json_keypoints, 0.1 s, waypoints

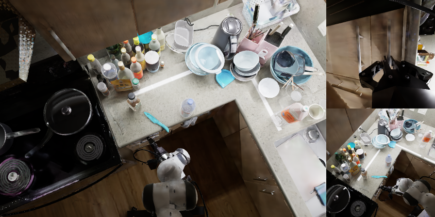R 629 82 -87, 79 54 -30, 30 10 95, 17. Camera 444 6 1464, 23 -2 -97, -7 -100 1
{"arm": {"points": [534.6, 18.1, -50.5, 623.7, 80.5, -104.5, 634.8, 84.2, -69.0]}}

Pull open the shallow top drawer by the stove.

{"arm": {"points": [490.0, 3.8, -33.9, 573.5, 64.7, -95.6, 582.2, 67.5, -77.9]}}
